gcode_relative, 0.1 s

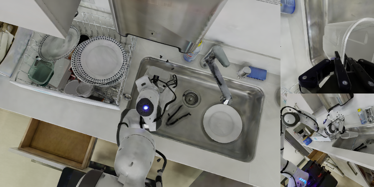R 752 -51 41, 53 -5 -84, -84 4 -54, 12. Camera 465 -50 1077, 20 6 -98, 28 -96 0

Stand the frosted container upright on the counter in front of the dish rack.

G91 G1 X-2.6 Y-1.7 Z17.6 A0.2 B0.6 C-0.2 S0.0
